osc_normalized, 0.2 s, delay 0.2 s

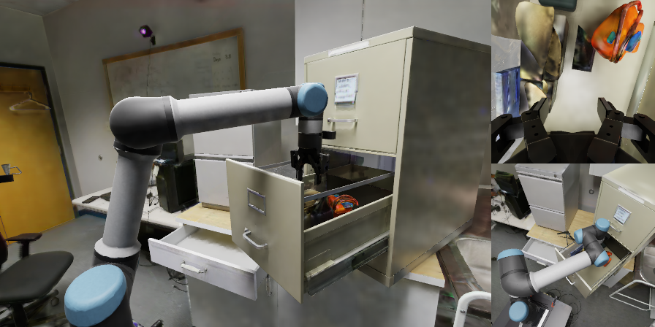R 549 -309 352, -2 3 -100, -31 -95 -2, 60. Camera -202 -540 591, 82 52 -22, 52 -85 -5

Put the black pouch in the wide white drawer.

[-0.058, 0.010, -0.139, 0.007, 0.032, -0.039, -0.41]
